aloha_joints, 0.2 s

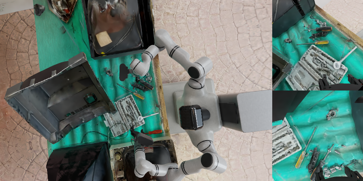R joints 37 76 -98 -101 -109 -112 231, 294 -279 185, 1 0 -100, -15 -99 0, 62. L joints -43 -106 81 84 118 105 -86, 341 74 174, -1 -52 -86, -81 50 -30, 62. Camera 319 -102 1511, 0 -6 -100, -99 13 -1
[-0.755, -1.844, 1.410, 1.463, 2.062, 1.830, -1.504, 1.00, 0.647, 1.334, -1.713, -1.770, -1.907, -1.951, 4.038, 1.00]

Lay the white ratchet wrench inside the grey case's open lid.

[-0.760, -1.849, 1.418, 1.454, 2.062, 1.829, -1.485, 1.00, 0.647, 1.336, -1.716, -1.772, -1.905, -1.951, 4.041, 1.00]
